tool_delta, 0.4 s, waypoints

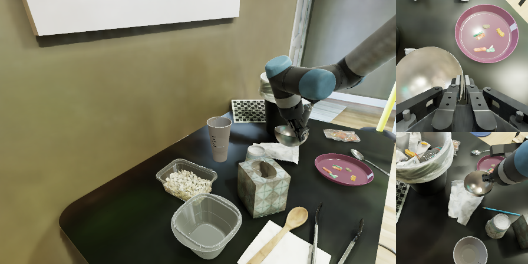R 350 408 713, 42 90 11, 21 2 -98, 6. Camera 553, -2 47 88, 100 4 0

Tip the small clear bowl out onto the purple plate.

R418364501540508453494
